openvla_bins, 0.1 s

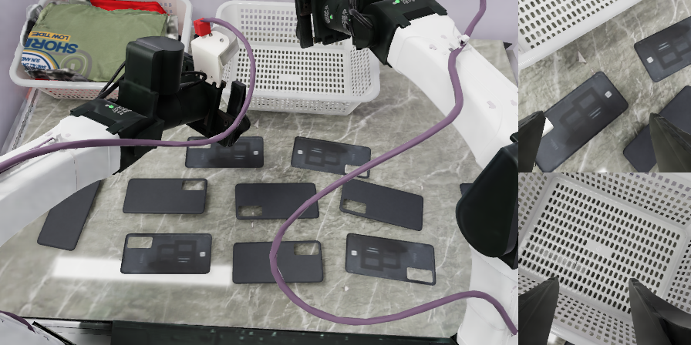R 100 -263 683, -30 -46 84, 94 -31 17, 58. L -56 -108 660, 58 -31 76, 78 50 -39, 85. Camera 702, 0 -46 -89

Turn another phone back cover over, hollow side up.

128 128 128 128 128 128 173 147 133 129 132 137 146 255
